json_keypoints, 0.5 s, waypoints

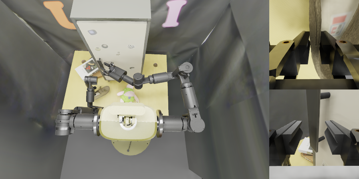R 426 215 529, 54 80 -26, 83 -56 0, 37. L 324 415 84, -10 11 -99, -75 -66 0, 14. Camera -47 -27 1421, 31 -1 -95, 2 -100 1
{"right": {"points": [361.3, 119.0, 560.4, 402.5, 230.9, 529.2, 449.4, 199.3, 528.9]}, "left": {"points": [335.3, 402.1, 202.5, 311.1, 404.3, 83.8, 336.4, 426.6, 83.9]}}

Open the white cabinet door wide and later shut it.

{"right": {"points": [377.3, 143.4, 551.5, 422.1, 252.7, 519.9, 461.7, 225.9, 519.7]}, "left": {"points": [335.4, 402.2, 202.5, 316.2, 408.8, 83.8, 331.3, 422.0, 83.8]}}
